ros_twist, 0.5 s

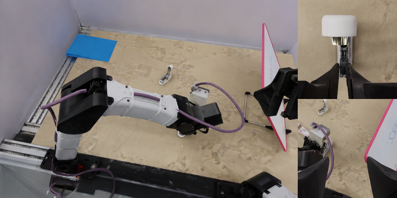R 175 -229 359, 85 30 -43, 34 -94 0, 62. L 211 -76 58, 62 -10 -78, -19 -98 -2, 11. Camera -123 1 711, 54 10 -84, 18 -98 0

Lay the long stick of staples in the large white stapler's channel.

right_twist: {linear: {x: 0.000, y: 0.000, z: 0.000}, angular: {x: 0.00, y: 0.00, z: 0.00}}
right_gripper: {position: 0.062}
left_twist: {linear: {x: -0.001, y: -0.005, z: -0.001}, angular: {x: 0.00, y: 0.00, z: 0.00}}
left_gripper: {position: 0.004}
